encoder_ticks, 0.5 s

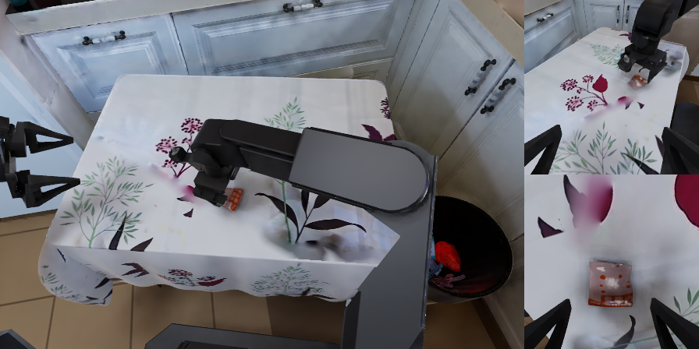R joints -115 3 113 -79 -117 10 75, 550 71 48, 0 1 -100, 97 -22 0, 79. L joints 48 -66 -7 96 111 -34 -79, 502 333 195, 46 -79 -42, -87 -50 0, 99. Torso joints 300. Base. Camera 208 -78 677, 52 9 -85, 11 -99 -4
737,2081,3332,1148,711,2158,2900,79,2590,1295,1967,3136,3316,1664,1146,99,300,0,0,2048

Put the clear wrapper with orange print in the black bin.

765,2077,3349,1137,733,2146,2871,80,2590,1295,1967,3136,3316,1664,1146,99,300,0,0,2048
